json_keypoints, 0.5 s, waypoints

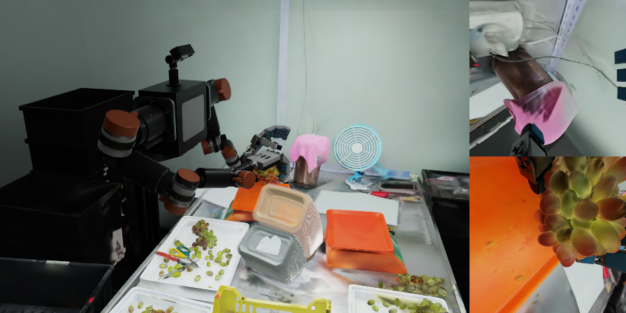R 419 58 179, 3 18 -98, -86 -50 -12, 59, tips -100 -51 144, -114 -133 143, -85 -146 139, -53 -153 133. L 388 476 200, 92 -2 -39, 1 100 -2, 144, tips -105 36 147, -157 205 127, -127 221 126, -94 234 127. Camera 900 -1678 935, -32 88 -34, 94 34 0
{"right": {"points": [415.1, 36.8, 296.5, 452.6, 78.1, 183.2, 385.2, 38.7, 173.8], "thumb": [-99.7, -50.6, 144.3], "index": [-114.5, -133.5, 143.4], "middle": [-84.7, -145.6, 139.2], "ring": [-52.6, -152.7, 133.0]}, "left": {"points": [277.8, 478.1, 246.6, 389.3, 558.2, 198.6, 387.6, 393.9, 201.8], "thumb": [-104.6, 35.6, 147.0], "index": [-157.0, 204.8, 126.9], "middle": [-126.7, 221.3, 126.2], "ring": [-94.5, 234.3, 126.8]}}

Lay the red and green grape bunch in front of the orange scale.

{"right": {"points": [413.1, 37.1, 304.7, 449.9, 78.4, 191.4, 383.9, 39.8, 182.1], "thumb": [-100.0, -50.1, 144.5], "index": [-114.8, -133.9, 143.5], "middle": [-84.7, -145.7, 139.2], "ring": [-52.7, -153.0, 133.1]}, "left": {"points": [277.8, 478.1, 246.6, 389.3, 558.3, 198.6, 387.6, 393.8, 201.8], "ring": [-94.6, 234.5, 126.7]}}
